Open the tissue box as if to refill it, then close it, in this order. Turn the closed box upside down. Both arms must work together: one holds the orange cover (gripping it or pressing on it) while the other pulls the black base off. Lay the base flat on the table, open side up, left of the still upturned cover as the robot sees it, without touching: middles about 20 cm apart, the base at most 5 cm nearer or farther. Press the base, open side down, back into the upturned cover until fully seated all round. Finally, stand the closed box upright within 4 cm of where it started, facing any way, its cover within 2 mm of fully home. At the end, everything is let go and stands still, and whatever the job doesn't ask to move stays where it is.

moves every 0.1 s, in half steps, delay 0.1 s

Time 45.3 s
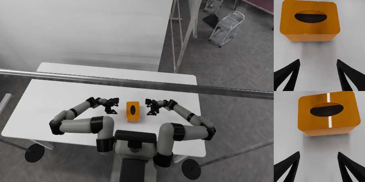C558 R524793383436577496503508600077e600717317 L462793384565576492498491400077e395707320

R523480488512500493507 L475478494515500506507
R511490494508498497500 L482490499506500505500
R504496495 L490498500
L494502502
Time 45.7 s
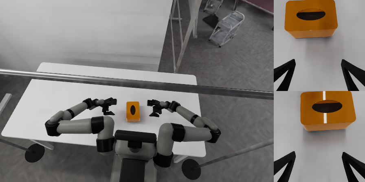C558 R528790381439580502503500600088e602712312 L458789383562578498498499400088e395700316

L496502501
L493502500
L493502500
L496502501
hold
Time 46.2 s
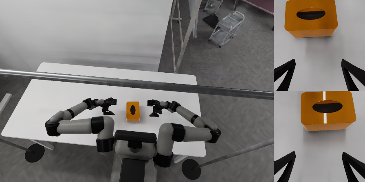C558 R528790381439579502503500600088e602712312 L458789383562578498498499400088e395700316

hold
hold
hold
hold
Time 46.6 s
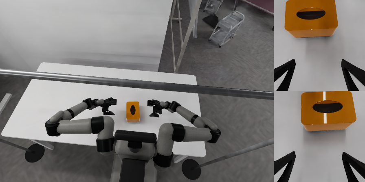C558 R528790381439579502503500600088e602711312 L458789383562579498498500400088e395700316

hold
hold
hold
hold
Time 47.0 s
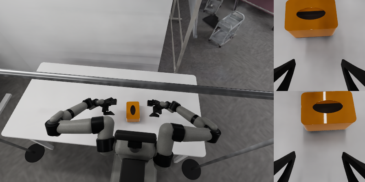C558 R528790381439579502503500600088e602711312 L458789383562579498497500400088e395700316

hold
hold
hold
hold
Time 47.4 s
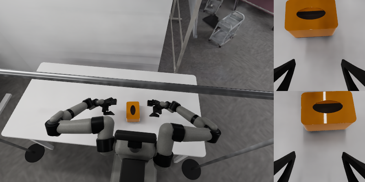C558 R528790381439579502503500600088e602711312 L458789383562579498498500400088e395700316

done
